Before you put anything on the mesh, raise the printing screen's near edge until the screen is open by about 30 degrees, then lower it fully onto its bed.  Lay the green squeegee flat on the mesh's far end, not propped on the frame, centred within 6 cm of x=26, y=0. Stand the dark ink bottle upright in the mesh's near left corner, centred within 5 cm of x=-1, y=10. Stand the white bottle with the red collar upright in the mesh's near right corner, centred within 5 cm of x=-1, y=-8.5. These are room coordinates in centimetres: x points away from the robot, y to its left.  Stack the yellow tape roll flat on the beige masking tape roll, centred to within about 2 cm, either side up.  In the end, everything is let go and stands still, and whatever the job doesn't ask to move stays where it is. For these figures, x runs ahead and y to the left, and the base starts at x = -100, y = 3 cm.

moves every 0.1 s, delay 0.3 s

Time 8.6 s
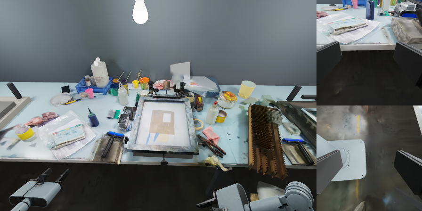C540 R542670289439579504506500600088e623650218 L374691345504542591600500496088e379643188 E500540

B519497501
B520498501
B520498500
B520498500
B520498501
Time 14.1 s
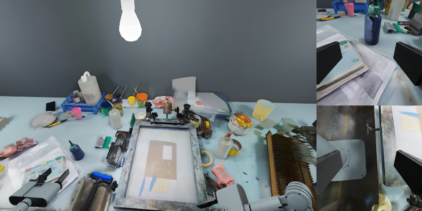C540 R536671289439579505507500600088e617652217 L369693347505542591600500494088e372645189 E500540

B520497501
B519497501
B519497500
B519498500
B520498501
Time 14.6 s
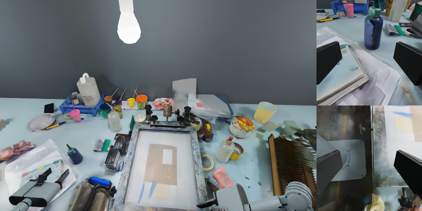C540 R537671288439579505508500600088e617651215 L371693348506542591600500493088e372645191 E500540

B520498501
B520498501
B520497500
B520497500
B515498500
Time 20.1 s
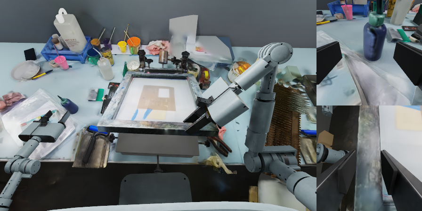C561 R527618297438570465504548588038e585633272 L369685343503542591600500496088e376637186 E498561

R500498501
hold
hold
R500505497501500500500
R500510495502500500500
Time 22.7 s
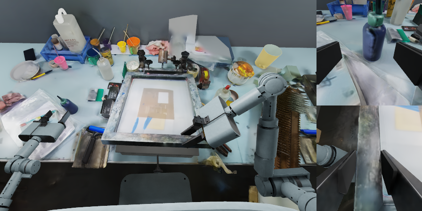C561 R526636290437575477504533594038e595642253 L369685343503542591600500496088e376637186 E498561

R500511496
R500511497502500500500
R500513497503500500500
R501514496503500500500
R500514496503500500500
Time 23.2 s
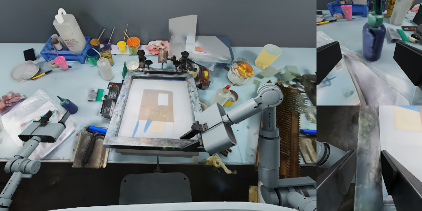C561 R526643288438576481505527596038e599644246 L369685343503542591600500496088e376637186 E498561

R500515496503500499500
R500511497
R500511498502500500500
R500513497503500500500
R501515497503500500500
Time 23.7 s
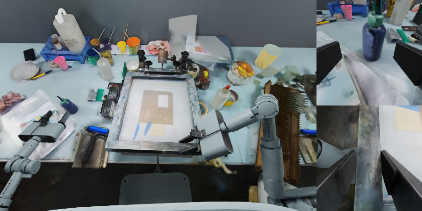C561 R526650287438577486505522597038e603645238 L369685343503542591600500496088e376637186 E498561

R501515497503500500500
R500514497503500499500
R500511497
R500511498502500500500
R500513498503500500500
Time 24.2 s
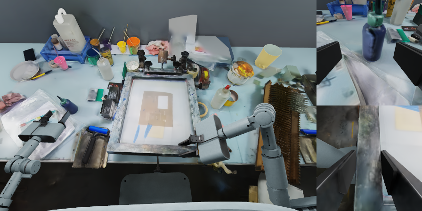C561 R526657285438578490505516599038e606646230 L369685343503542591600500496088e376637186 E498561

R501515498503500500500
R501515498503500500500
R500514498503500499500
R500511498
R500511498502500500500
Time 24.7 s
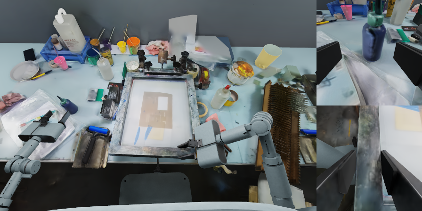C561 R526663285438578494505511599038e609646223 L369685343503542591600500496088e376637186 E498561

R500513499503500500500
R501515499503500500500
R500514498503499500500
R500514499503500500500
R500511498
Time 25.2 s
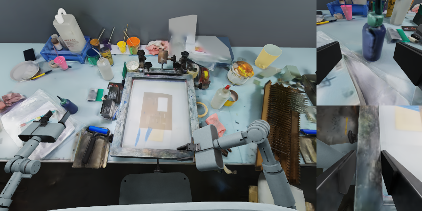C561 R526670284439579498505506600038e612645217 L369685343503542591600500496088e376637186 E498561

R500509499502500499500
R500508500
R500507500502500500500
R500506499
R500504499
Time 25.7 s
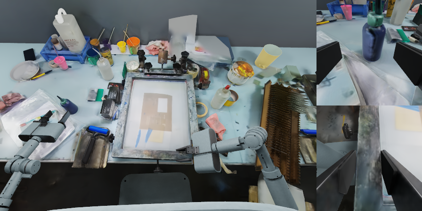C561 R526676284439579502505501600038e614645212 L369685343503542591600500496088e376637186 E498561

R500502500
R500501500500500500540
R500500500500500500540
R501496500500499500534
R502493500500499500513
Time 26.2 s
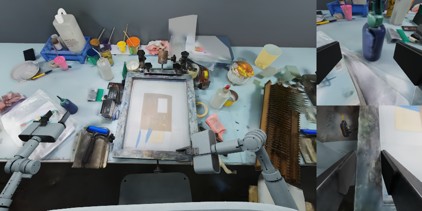C561 R526677285439579503505500600046e614644211 L369685343503542591600500496088e376637186 E498561

R505483500
R507475500500501500500
R514471501502505505500
R521469499503509510500
R526475497502511511500
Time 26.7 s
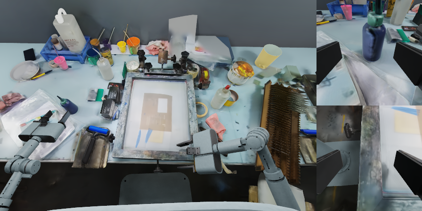C561 R527673284439579502504500600087e615644210 L369685343503542591600500496088e376637186 E498561

R526479497502511511500
R526480496502511512500
R526480495502511512500
R524483496501510510500
R521484496501509509500
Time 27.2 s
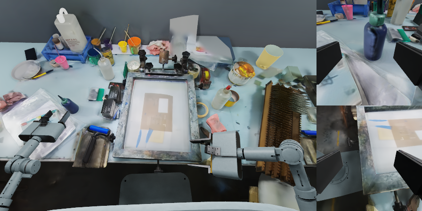C561 R537658284427566518521497598087e623638194 L370685343503542591600500496088e376637186 E498561

R515489497501507507500
R511493497500505505500
R505496499500503503500
hold
hold
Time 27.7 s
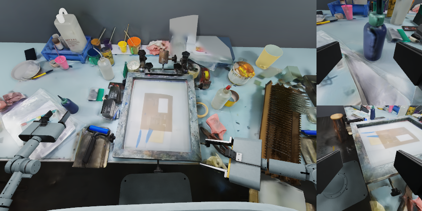C561 R547649283420552532537499593087e625628174 L370685344503542591600500496088e376637186 E498561

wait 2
R501502502500500499500e500501502
R505507507498503498500e498504504
R510513515496507496500e493506506
R514519524495510494500e489510511
R518522531494513493500e487513514
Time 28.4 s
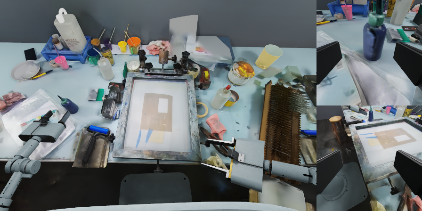C561 R549649283421551534539500592087e624627173 L370685343503542591600500496088e376637186 E498561

R524523536494517493500e484514517
R529523540494520493500e482515518
R533522543493522493500e481516523
R536519544493523493500e480517526
R539516543495524494500e479515526
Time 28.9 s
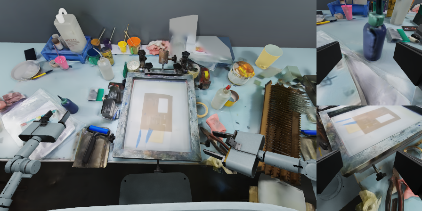C561 R559661298438564544561504580087e618632179 L370685343503542591600500496088e376637186 E498561

R540512542496525495500e479513525
R540510538496525496500e480512525
R539505534498524497500e481510524
R536502529499522497500e483508521
R531500524499520498500e485506520
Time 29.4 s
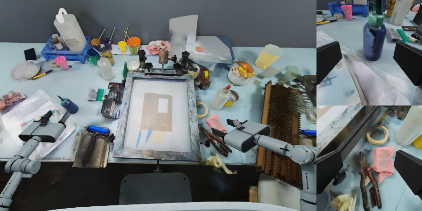C561 R580670320470575558590502544087e608640191 L370685343503542591600500496088e376637186 E498561

R525498519500516499500e488505516
R518498513501511499500e491503511
R510499507500507500500e494502506
R503500502e498501503
hold
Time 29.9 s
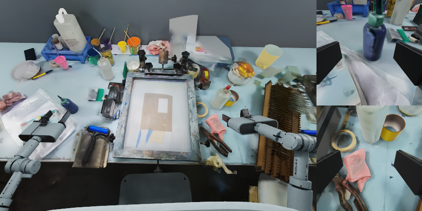C561 R597671332495577563600499509087e600644201 L370685343503542591600500496088e376637186 E498561

hold
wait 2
R501501501e499500499
R503504502500503499500e496500499
R505508503500507499500e491500498
R506511504501510499500e486500498
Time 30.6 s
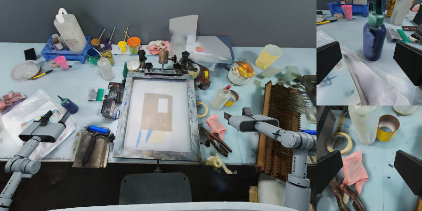C561 R599671334498577563600499505087e599644203 L370685343503542591600500496088e376637186 E498561

R508513504501512499500e481499497
R508515503501514499500e477499498
R506515504502515498500e475498498
R504514504503515497500e473497497
R501512504504514497500e470496497
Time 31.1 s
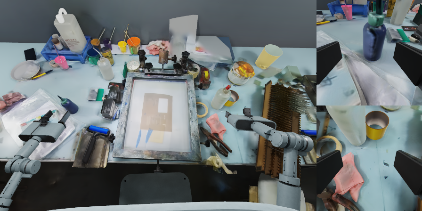C561 R604676336511576564599497487087e592644203 L370685343503542591600500496088e376637186 E498561

R498509504505513497500e469495497
R494506504506512496500e468494497
R490502505507510496500e468493497
R484499507508508496500e469492498
R480496508508506497500e470491498
